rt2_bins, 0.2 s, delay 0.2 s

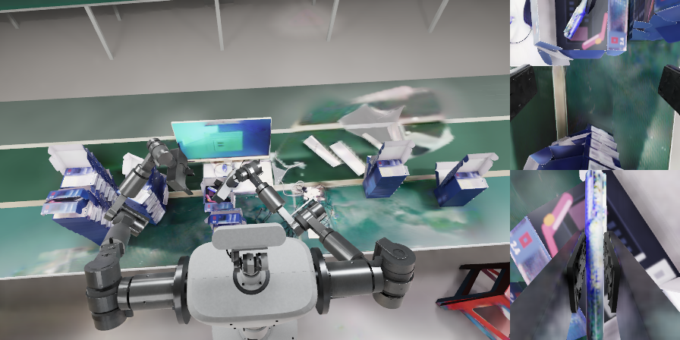R 555 146 207, 24 40 -88, 85 -53 -1, 12. L 538 263 338, 0 -25 -97, -100 1 -1, 94. Camera -178 -5 1556, 53 -3 -85, -6 -100 -1

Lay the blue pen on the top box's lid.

0 129 129 123 128 128 128 255 128 128 128 128 128 128 1
